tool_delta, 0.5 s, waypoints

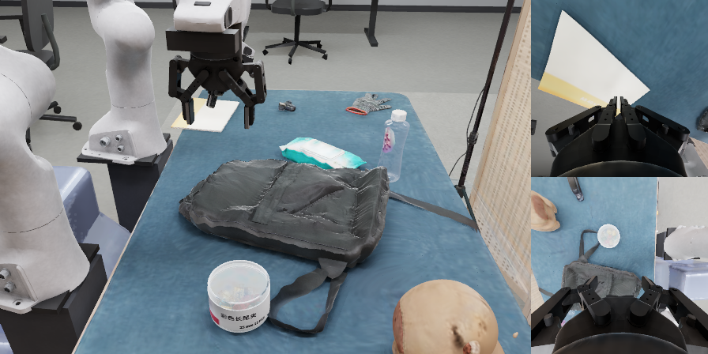R -74 305 666, -1 100 -1, -99 -1 15, 85. L -164 536 1318, -28 93 -24, 51 -7 -86, 7. Camera 601, 0 52 85, 100 0 0

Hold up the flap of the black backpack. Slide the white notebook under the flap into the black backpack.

R424511521503499508493 L485499498481513493508
